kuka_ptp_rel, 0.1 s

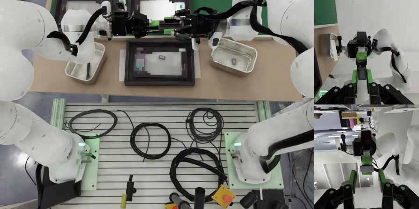R joints 11 1 6 -141 103 101 37, 419 -27 205, -1 100 0, -100 -1 0, 39. L joints -36 1 15 -142 -106 102 54, 419 14 206, 1 -100 0, 1 0 100, 16. Camera -144 10 973, 31 0 -95, 0 -100 0

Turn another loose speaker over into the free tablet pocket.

R: PTP_REL {A1 0.26, A2 0.11, A3 0.18, A4 0.20, A5 0.35, A6 0.37, A7 -0.01}
R: GRIP(38.7)
L: GRIP(0.0)
